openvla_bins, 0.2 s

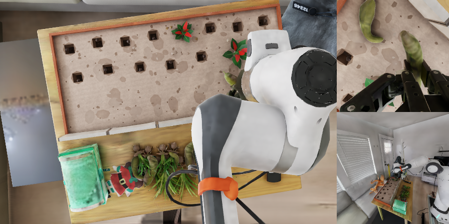R 161 -62 707, -5 -6 100, -66 75 1, 18. Camera 777, 5 6 -100

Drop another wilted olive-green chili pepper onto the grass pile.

127 144 99 127 128 141 0
